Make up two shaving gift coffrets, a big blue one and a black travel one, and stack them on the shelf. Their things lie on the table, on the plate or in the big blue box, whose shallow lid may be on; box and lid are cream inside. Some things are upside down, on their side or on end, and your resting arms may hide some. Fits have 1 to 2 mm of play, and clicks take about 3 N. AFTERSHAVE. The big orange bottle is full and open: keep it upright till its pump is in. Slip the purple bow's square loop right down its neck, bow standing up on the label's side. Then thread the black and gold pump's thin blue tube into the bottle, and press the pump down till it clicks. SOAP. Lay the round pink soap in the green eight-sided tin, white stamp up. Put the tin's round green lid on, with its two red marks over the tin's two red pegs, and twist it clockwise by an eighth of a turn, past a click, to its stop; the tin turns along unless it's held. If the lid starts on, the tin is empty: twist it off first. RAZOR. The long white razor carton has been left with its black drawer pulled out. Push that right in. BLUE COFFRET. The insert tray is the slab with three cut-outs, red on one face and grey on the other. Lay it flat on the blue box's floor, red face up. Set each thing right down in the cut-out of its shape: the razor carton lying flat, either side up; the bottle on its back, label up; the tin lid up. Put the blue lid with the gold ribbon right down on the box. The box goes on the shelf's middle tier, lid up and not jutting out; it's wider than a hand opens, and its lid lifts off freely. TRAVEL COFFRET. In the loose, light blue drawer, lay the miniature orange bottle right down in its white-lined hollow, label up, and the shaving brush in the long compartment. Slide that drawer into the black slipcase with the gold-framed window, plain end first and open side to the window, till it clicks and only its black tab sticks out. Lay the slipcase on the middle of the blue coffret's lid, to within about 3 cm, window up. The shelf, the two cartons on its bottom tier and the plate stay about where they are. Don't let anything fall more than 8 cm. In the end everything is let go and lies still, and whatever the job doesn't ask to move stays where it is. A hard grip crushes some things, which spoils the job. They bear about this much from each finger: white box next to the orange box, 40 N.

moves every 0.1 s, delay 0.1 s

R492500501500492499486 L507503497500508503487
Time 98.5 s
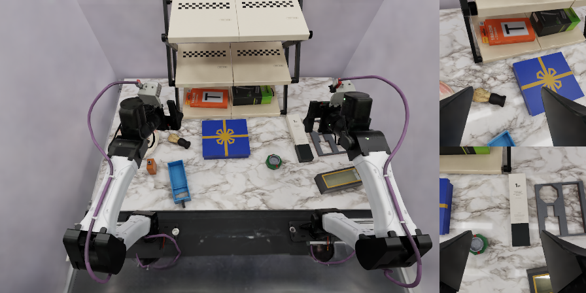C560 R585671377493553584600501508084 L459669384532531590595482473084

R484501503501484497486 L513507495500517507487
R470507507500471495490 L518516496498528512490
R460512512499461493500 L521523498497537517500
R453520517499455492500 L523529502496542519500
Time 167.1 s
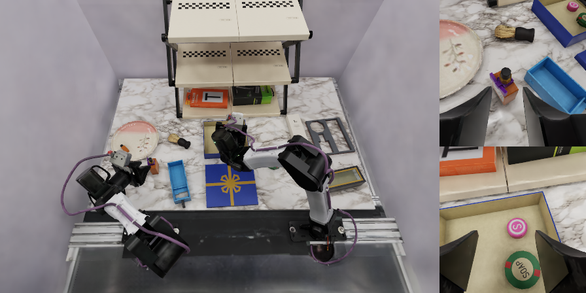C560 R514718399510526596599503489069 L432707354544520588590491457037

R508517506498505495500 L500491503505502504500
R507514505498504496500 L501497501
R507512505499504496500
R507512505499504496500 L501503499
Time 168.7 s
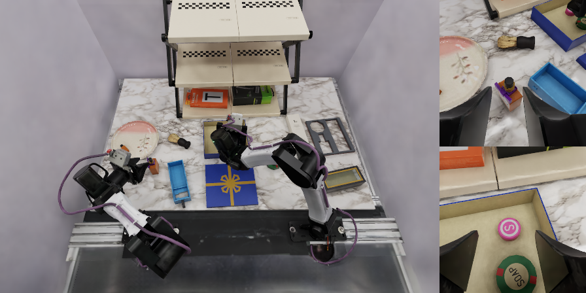C560 R516722401515527595599498485069 L431703354545517588589498454037

hold
hold
R499502503501499501500
R498503508502499503500
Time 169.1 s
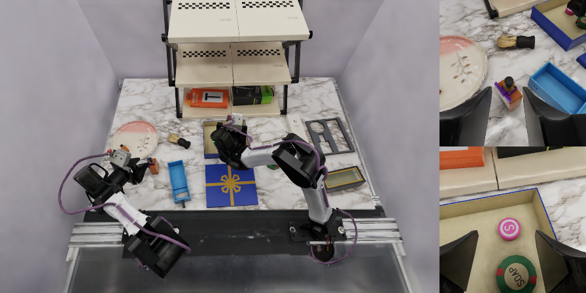C560 R516722401515527595599498485069 L431704354545517587589498454037

R501512513501499502500
R503519518
R503520518500499501500
R500516516
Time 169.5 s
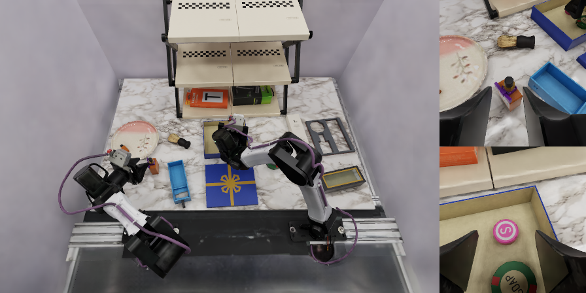C560 R519728404518527595598498482069 L431704354545517587589498454037

R495506512501498501500
R491498510502497502500
R492497507501497501500
R494497505501497501500
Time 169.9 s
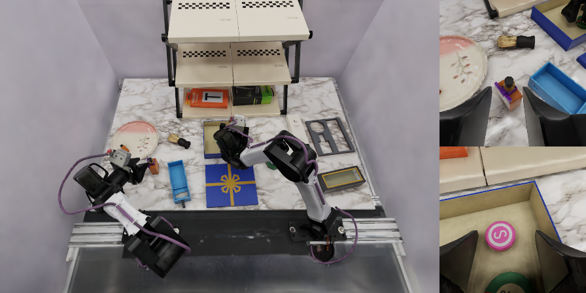C560 R520732406519527594598498481069 L431704354545517587589498454037

R494497504501497500500
R494497504501497500500
R495497504501497500500
R495496504501497500500
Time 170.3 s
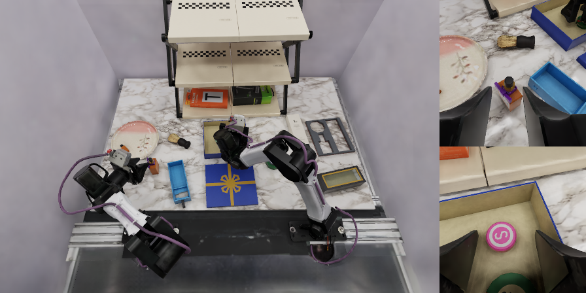C560 R519732406518527594598498481069 L431704354545517587589498454037

R495497504
R496497503
R497497502
R498498501
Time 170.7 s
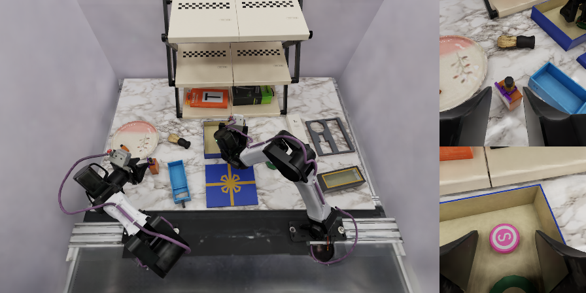C560 R518732407516527595599498484069 L431704354545517587589498454037

R499498501
hold
hold
hold
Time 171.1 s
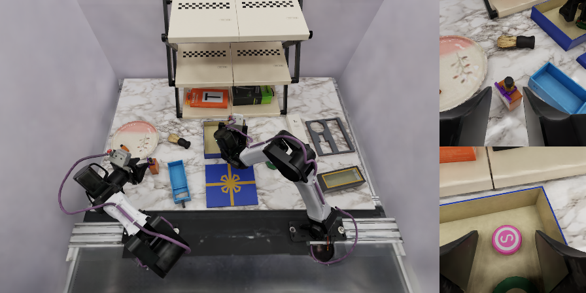C560 R518731407516526595599498484069 L431704354545517587589498454037

hold
R501500500500500501460
R501500500500500501460
R501500500500500501462
R500500499500500500485
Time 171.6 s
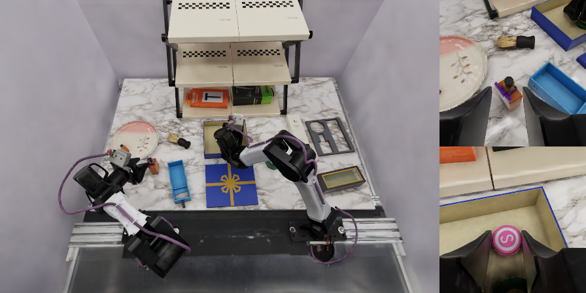C560 R518731408516526595599498484035 L431704354545517587589498454037

R500500499500500500486
R500500499500500500486
R501499498499500499490
R502497497498500498490
R503490496498500498490
R504482496498501498490
R505472495497501497490
R506463494498501498490
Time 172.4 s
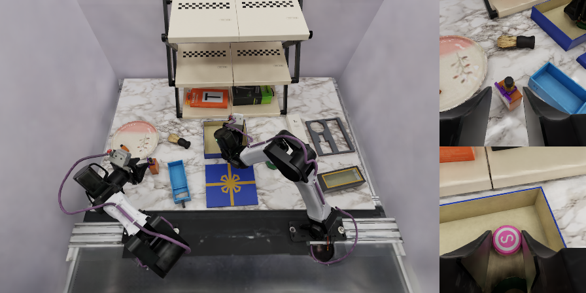C560 R519731407516528595599496484035 L431704354545517587589498454037

R506451492
R505442491501501501490
R512436485
R518434480
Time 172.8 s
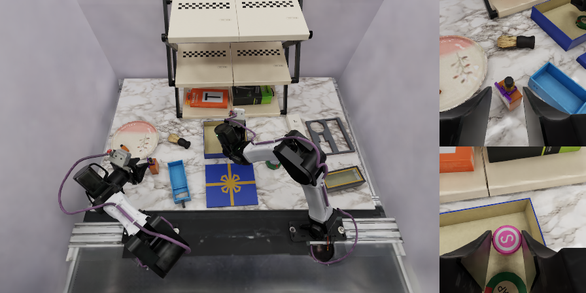C560 R520721406517529594599494484035 L431704354545517587589498454037

R527438475501502501490
R534446469
R541463462499503499490
R545474458498503498490
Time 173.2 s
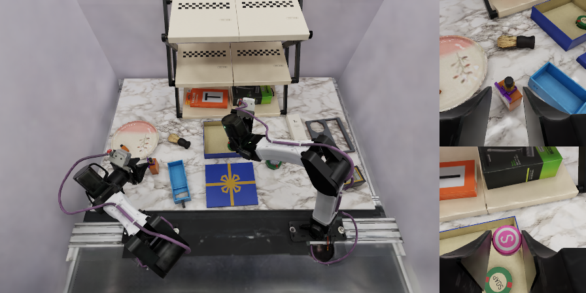C560 R526701401516526595599499484035 L431704354545517587589498454037

R550484453499503498490
R554489450500503499490
R555500448502504502490
R555509449504504504490
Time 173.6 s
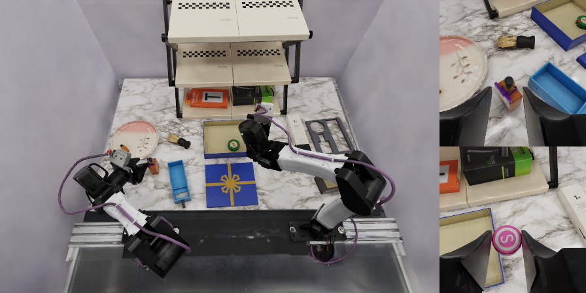C560 R540695388516527595599500483035 L431704354545517587589498454037

R547526455505504505490
R538538463506503507490
R526548474504503504490
R519553481501502501490
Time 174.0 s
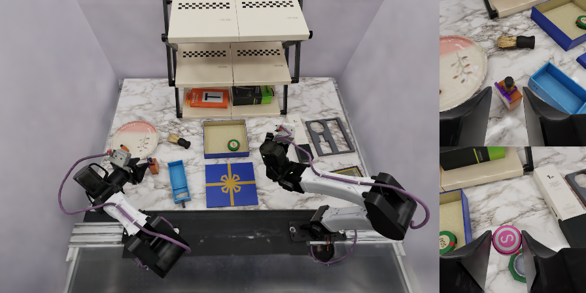C560 R555704375517525595598502482035 L431704354545517587589498454037

R511542489501502500490
R506534493500502499490
R504522496
R503514496501502500490
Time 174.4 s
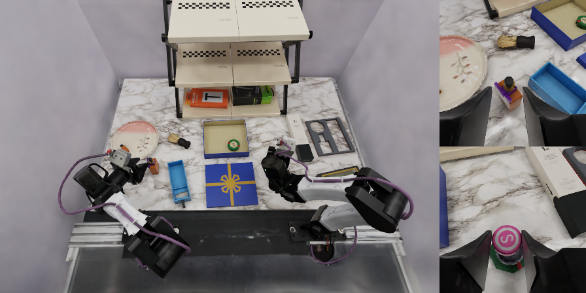C560 R559718371518528594598499481035 L431704354545517587589498454037

R505510496
R506508495
R506507495
R507506494
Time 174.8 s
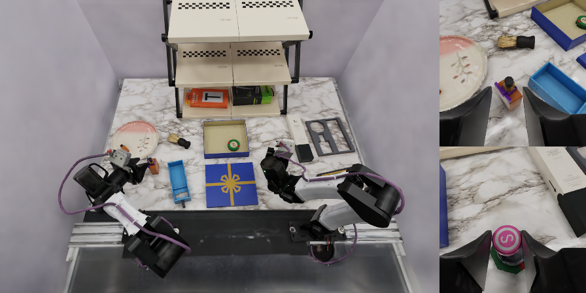C560 R558720371518527595598500481035 L431704354545517587589498454037

R506505495
R507505494500502498490
R507506494500502498490
R506505495
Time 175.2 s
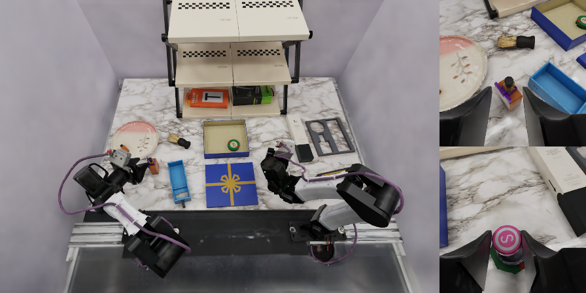C560 R559720371518527595598500481035 L431704354545517587589498454037

R504503497
hold
hold
hold
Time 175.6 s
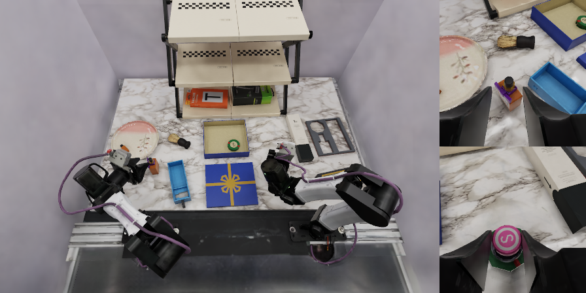C560 R560721370520526594598499480035 L431704354545517587589498454037

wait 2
R499503500499500499490
R498506499498500500490
R498505500
R499502500
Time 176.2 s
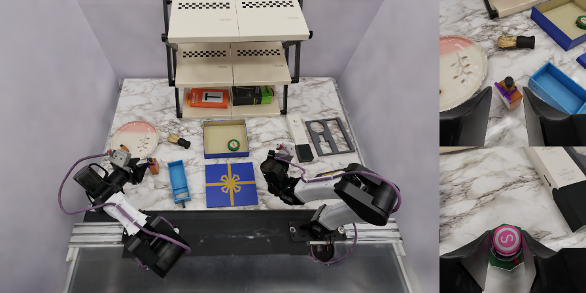C560 R560722370520527594598499479035 L431704354545517587589498454037

hold
hold
R498500501
R498500502
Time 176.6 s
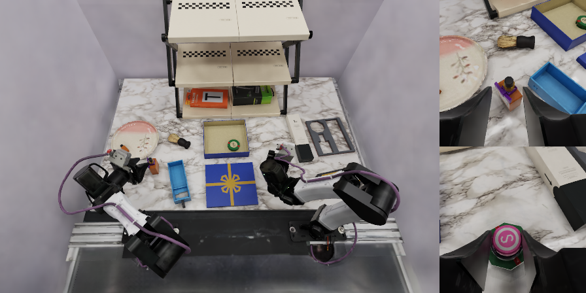C560 R560723370520527594598500479035 L431704354545517587589498454037

R498501502
R498502502
R498504502
R498506501
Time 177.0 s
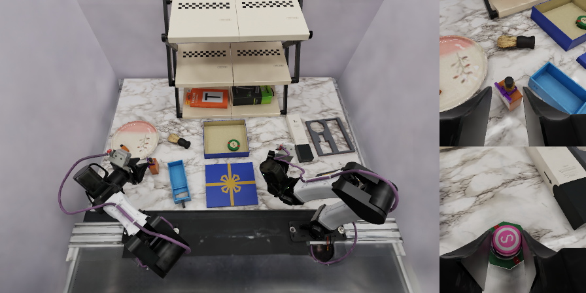C560 R560724370521528594598498479035 L431704354545517587589498454037

R498504501
R499503501
R500502500
R500502500
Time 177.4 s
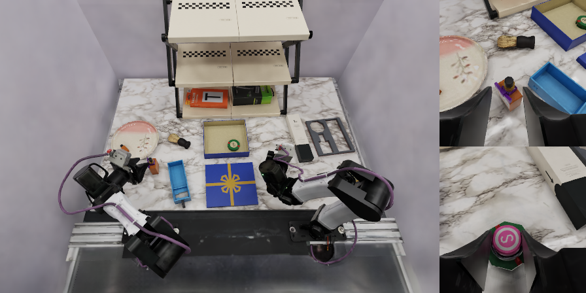C560 R560724370521527594598499479035 L431704354545517587589498454037

R500502499
R500502500
R500502500
R500502500
R500502499
R500502499
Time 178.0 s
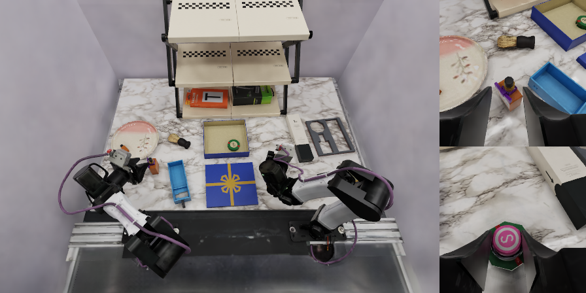C560 R560724370521527594598499479035 L431704354545517587589498454037

R499502499
R500502500
R500502500
R500502500
R499502499
R499502499
R499502499
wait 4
R500501500499500499531
R500501500499500499531
R501502499499500498527
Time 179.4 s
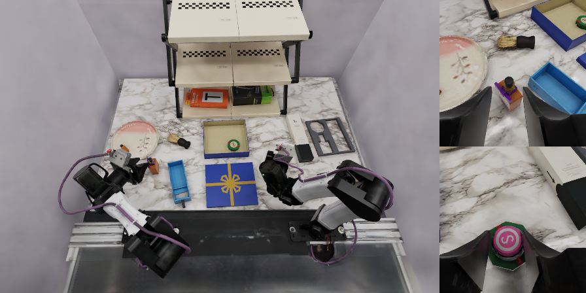C560 R559725370520528594598500480050 L431704354545517587589498454037

R502499500
R501495501
R501494502503502501500
R501494502503502501500
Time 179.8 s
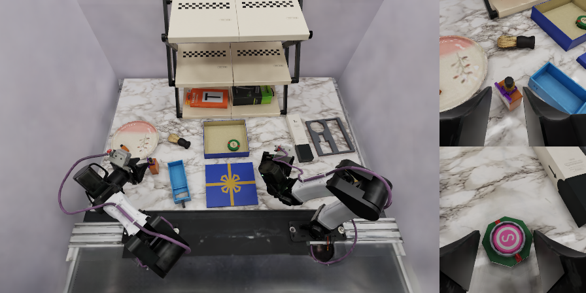C560 R559727369519530594598497481065 L431704354545517587589498454037

R506496498501503499500
R510498494499504497500
R511494485497504495500
R509488478495502494500
R494480480491497497500
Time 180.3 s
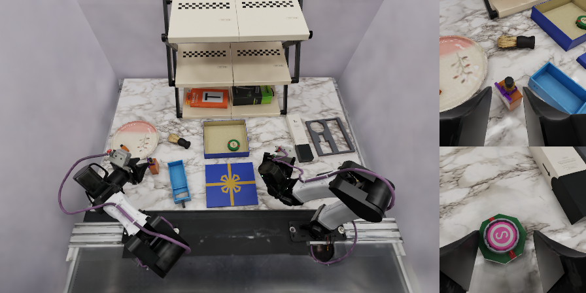C560 R561726367521531593598493480065 L431704354545517587589498454037

R479473487488494501500
R460468506485494505500
R448470517482493507500
R441482523479492506500
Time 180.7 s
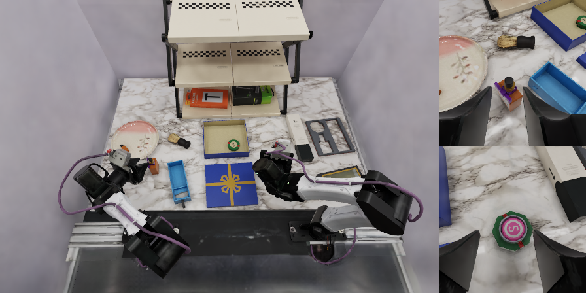C560 R553716366516538591599494485065 L431704354545517587589498454037

R440494525477492504500
R442507523476491502500
R442510522476491502500
R445512522479491504500
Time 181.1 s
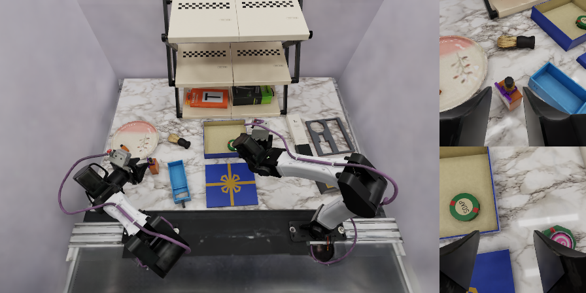C560 R534713375508555583600495494065 L431704354545517587589498454037

R448512522481492506500
R461513520486494506500
R472513519491496505500
R485513513494498504500
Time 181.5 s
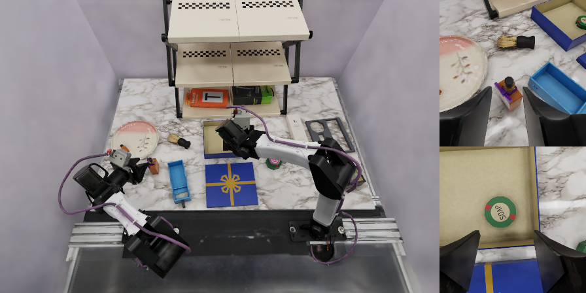C560 R519718383501568573600497501065 L431704354545517587589498454037

R492513510496499503500
R495507508498499503500
R494502508
R493498507501499503500
